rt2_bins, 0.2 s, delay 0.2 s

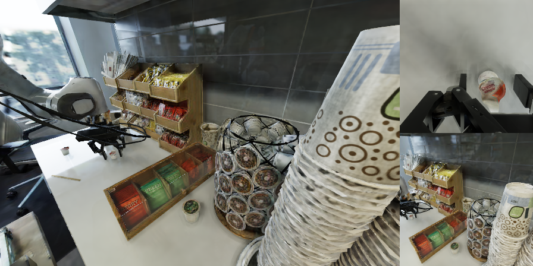R 449 167 12, 1 0 -100, -82 57 0, 60. Camera 251 -486 414, 70 53 -47, 59 -81 -2

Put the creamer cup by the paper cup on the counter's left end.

0 128 128 128 128 128 128 82
